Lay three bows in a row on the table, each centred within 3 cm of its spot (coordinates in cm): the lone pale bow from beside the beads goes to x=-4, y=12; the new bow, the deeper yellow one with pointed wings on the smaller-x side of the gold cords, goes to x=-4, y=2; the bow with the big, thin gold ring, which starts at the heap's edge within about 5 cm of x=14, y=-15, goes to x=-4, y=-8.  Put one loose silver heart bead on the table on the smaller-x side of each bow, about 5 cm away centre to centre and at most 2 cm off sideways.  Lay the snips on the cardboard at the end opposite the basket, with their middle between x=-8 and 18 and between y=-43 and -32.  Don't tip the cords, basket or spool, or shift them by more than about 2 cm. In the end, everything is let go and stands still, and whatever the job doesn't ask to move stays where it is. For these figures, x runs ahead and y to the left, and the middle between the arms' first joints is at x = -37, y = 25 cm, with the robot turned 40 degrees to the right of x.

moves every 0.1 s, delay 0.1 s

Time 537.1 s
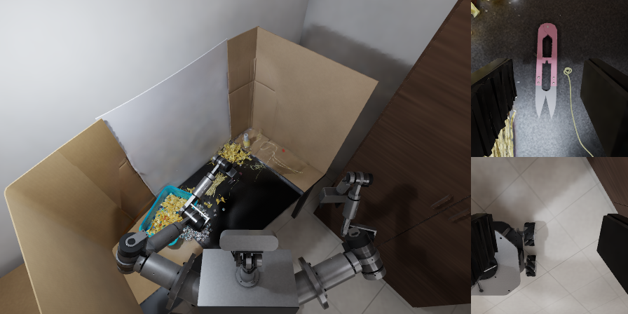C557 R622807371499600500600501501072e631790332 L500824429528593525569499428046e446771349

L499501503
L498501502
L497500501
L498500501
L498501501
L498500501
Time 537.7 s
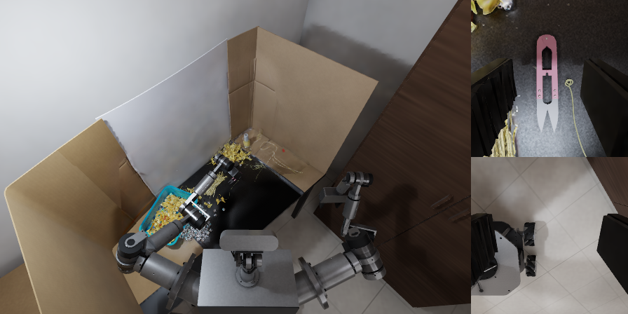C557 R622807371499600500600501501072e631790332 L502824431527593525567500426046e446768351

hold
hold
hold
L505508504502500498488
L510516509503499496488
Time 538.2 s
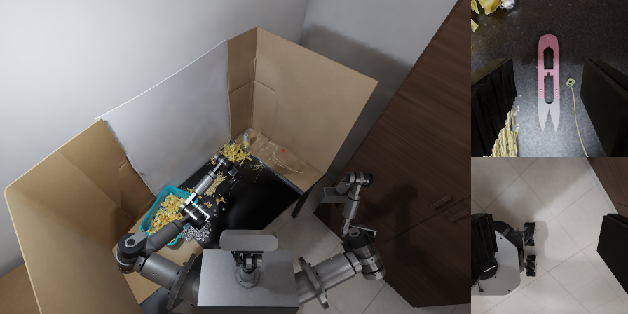C557 R622807371499600500600501501072e631790332 L502824432528592526568500426042e446769351

L508521508502499497500
L507522506502500498500
L503517503
L500512500
L500509499e494500503
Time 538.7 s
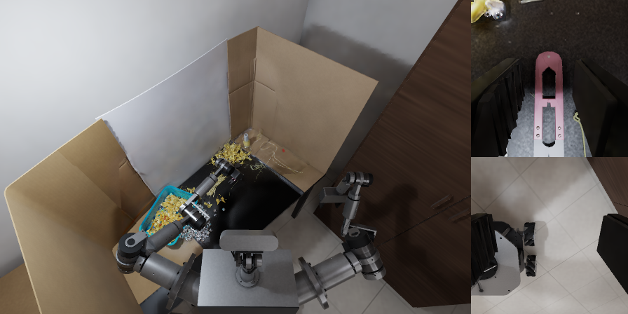C557 R622807371499600500600501501072e631790332 L506834435532590530568500427034e446769351

L500508499e493500503
L498505501500500501465
L499501501500500500465
L500500500500500500483
L500500500500500500483
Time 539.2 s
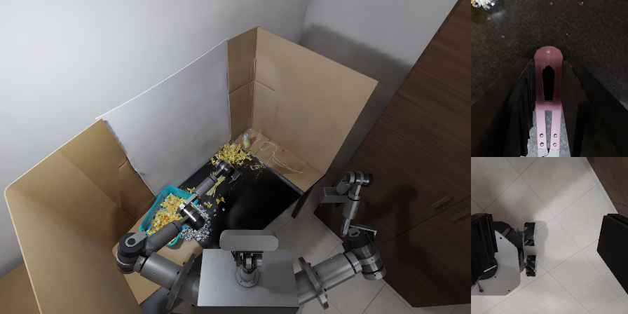C557 R622807371499600500600501501072e631790332 L506836435532590530568500427018e444769351

L500500500500500500483
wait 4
L500486500
L500472500
L504474495
L509478490
L506489494
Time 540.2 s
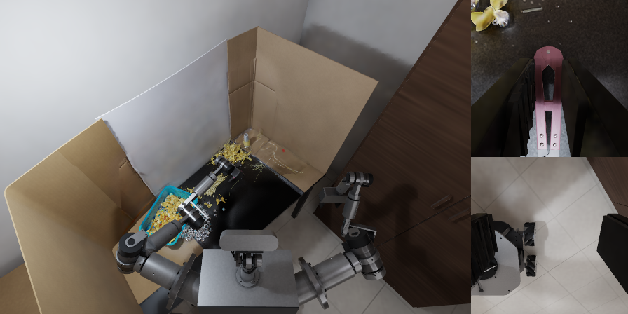C557 R622807371499600500600501501072e631790332 L506827433532590530569500427018e444769352

L502499499e496501501
Le495500502
hold
hold
hold
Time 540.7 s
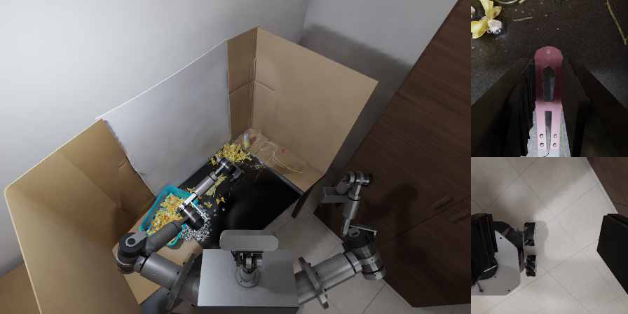C557 R622807371499600500600501501072e630790332 L508825432532590530568500427018e445769351

hold
R488501504502502500472 L509500492500493500490
R475501508505504499472 L519500484500486500490
R460502512508506499492 L532500473500478500490
R449504516510507499500 L540500466501471500490
R446504516511507499500 L539506467501475501490
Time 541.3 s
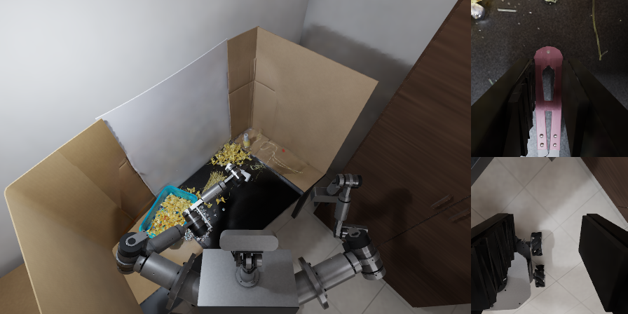C557 R606809376502599511600499491044e620792331 L521825421521590539590498456018e452768346

R445504516511507499500e465505494 L531513474501479502490
R458503512508505500500e477502497 L515518489502489502490
R472501507505503500500 L502521501
R486501503 L499519501
R496500501 L499512500
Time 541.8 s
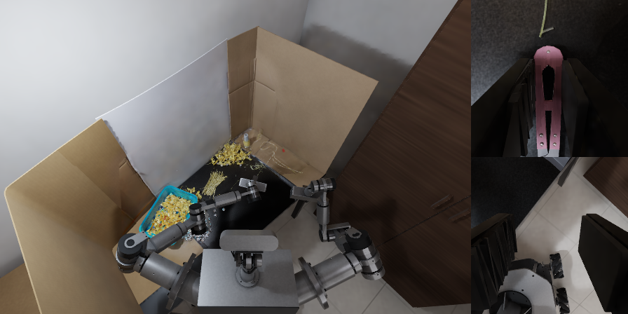C557 R588810382504597524598500482044e607794329 L529834414512590542596500473018e459760346

R500500500 L499505500500500500516
L499502500500500500516
L500501500500500500505
hold
hold
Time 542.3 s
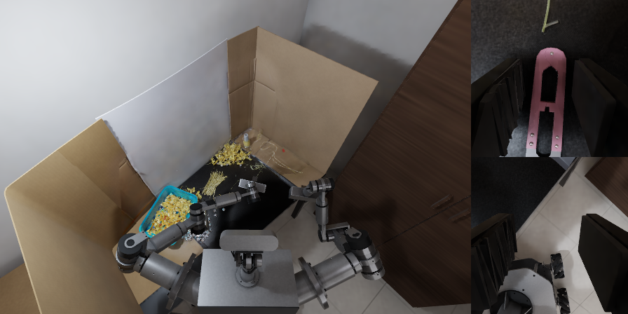C557 R587810382504597524598500482044e606794329 L528836415512590543596500473034e459759347

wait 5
L500485500
L500470500
R487503506502501499500 L484470488496506502500
R474506512504503499500 L468475475492512505500
R459509518506503498500 L457489468490515506500e450508523
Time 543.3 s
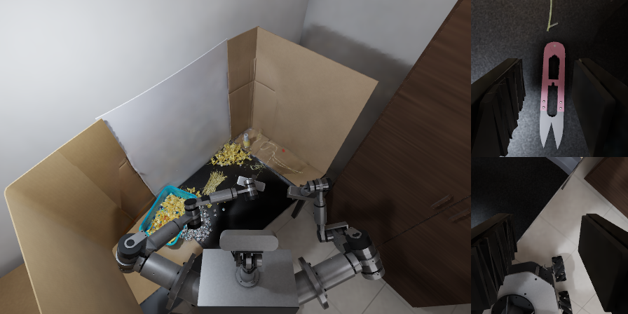C557 R582812385506596527598500479044e601794328 L521825409511593536593503464033e448760353

R447511523508504497500 L452500464488517506500e450511517
R443511523509504498500 L449503463488518507500
R443511523509503498500 L451503461488518507500
R444511523508504497500e472488506 L451504462488517507500
R443511524508504497500e472484511 L451503463489517507500
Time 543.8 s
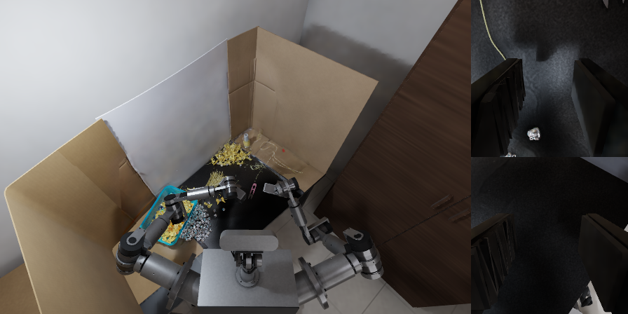C557 R556818397513591540596499471044e586791327 L497825390506599513577503436033e427765359

R445513524507502498500 L463502472491513505500e478513494
R446515523505502498500 L474502481494509503500e487512493
R460513517503501499500 L488501489497504501500
R471510511 L498500498
R487506505
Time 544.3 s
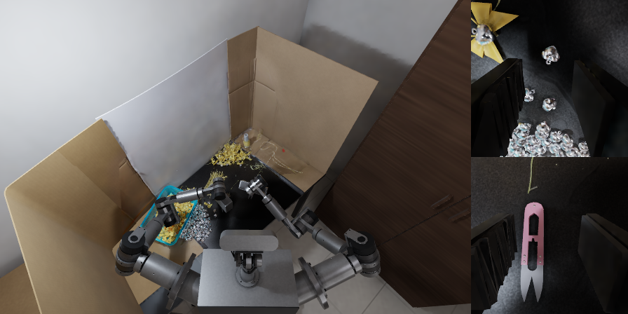C557 R529826409518586548594499467044e571781332 L482827378500600500564500423033e417770358

R497500500
hold
Re503499504
Re503499504
hold
